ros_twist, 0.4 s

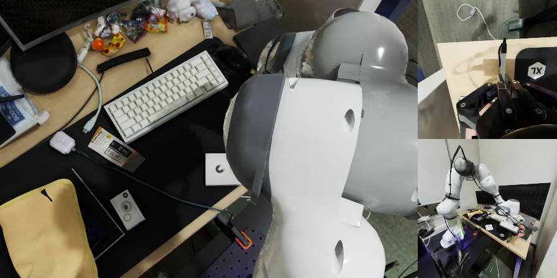R 251 -480 48, 0 -1 -100, 17 99 -1, 10. Camera 125 12 936, 25 -25 -93, -71 -71 0

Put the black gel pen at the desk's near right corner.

twist: {linear: {x: 0.000, y: 0.003, z: -0.031}, angular: {x: 0.00, y: 0.00, z: 0.00}}
gripper: {position: 0.000}
